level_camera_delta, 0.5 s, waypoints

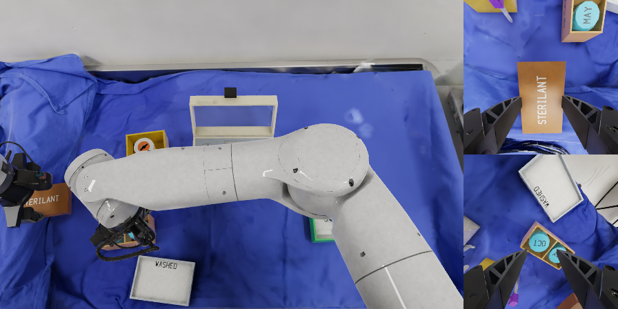R -219 729 136, -11 99 -4, -69 -11 -72, 52. L -421 730 184, 0 100 0, 15 0 -99, 68. Camera 825, 0 93 37, 100 0 0

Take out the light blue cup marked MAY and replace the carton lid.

R450522487524486509499 L500500500500500500459
